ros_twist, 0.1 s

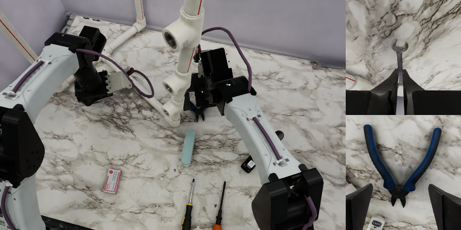R 503 -7 43, 43 29 -85, 44 -90 -8, 88. L 417 324 52, -3 -4 -100, -91 -42 4, 7. Camera 150 5 746, 37 8 -92, 22 -97 1

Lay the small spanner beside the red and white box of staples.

right_twist: {linear: {x: -0.006, y: -0.001, z: -0.019}, angular: {x: 0.00, y: 0.00, z: 0.00}}
right_gripper: {position: 0.088}
left_twist: {linear: {x: -0.087, y: -0.060, z: 0.003}, angular: {x: 0.01, y: 0.06, z: 0.38}}
left_gripper: {position: 0.000}
